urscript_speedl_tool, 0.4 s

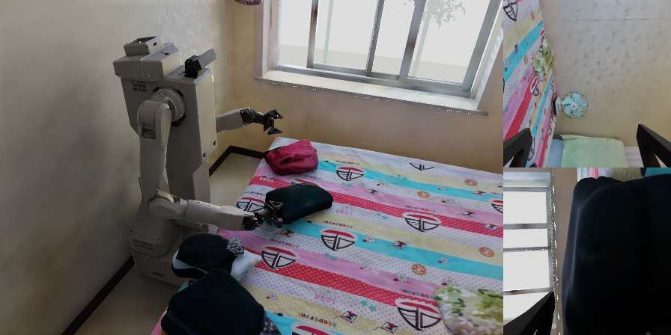R 151 1301 1518, 78 12 62, -9 99 -8, 58. L 158 971 1829, 82 -1 -57, -1 -100 0, 84. Camera 1375, 0 56 83, 100 0 0

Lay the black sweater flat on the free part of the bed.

speedl(in_tool([-0.001, 0.015, 0.015, -0.26, 0.01, 0.00]), a=5) # right
rq_move(14) # right
speedl(in_tool([0.000, 0.000, 0.000, 0.00, 0.00, 0.00]), a=5) # left
rq_move(16) # left
